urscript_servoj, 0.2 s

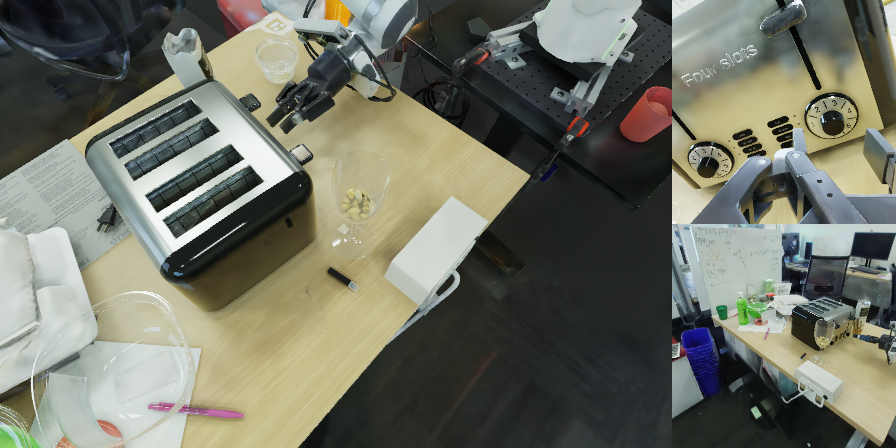R joints -2 59 -30 -126 153 89 48, 577 -245 64, 98 10 -18, 1 -90 -43, 47. Camera 831 204 632, -30 -34 -89, -75 66 1
servoj([-0.0331, 1.0311, -0.5285, -2.1972, 2.6706, 1.5566, 0.8400])
rq_move(118)

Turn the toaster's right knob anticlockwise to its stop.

servoj([-0.0306, 1.0378, -0.5264, -2.1778, 2.6777, 1.5726, 0.8503])
